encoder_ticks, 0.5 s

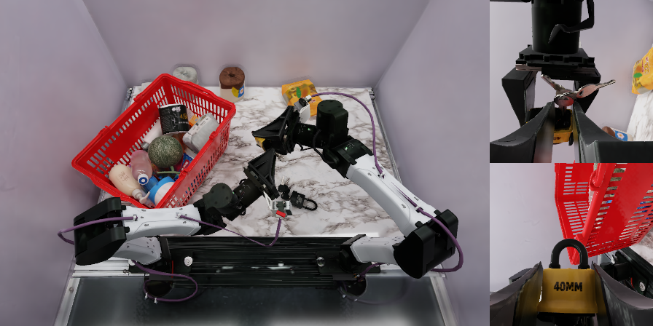R joints 28 75 65 -7 -37 72, 279 -11 321, 40 89 -24, 1 -27 -96, 47. L joints -70 75 36 54 -18 82, 218 -43 315, 60 -77 23, -3 -31 -95, 16. Camera -147 38 932, 49 -1 -87, 0 -100 1
2363,2902,2787,1968,1632,2868,47,1247,2905,2459,2659,1845,2980,16

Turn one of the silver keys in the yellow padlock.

2363,2902,2787,1967,1630,2868,0,1249,2866,2485,2598,1838,2982,0
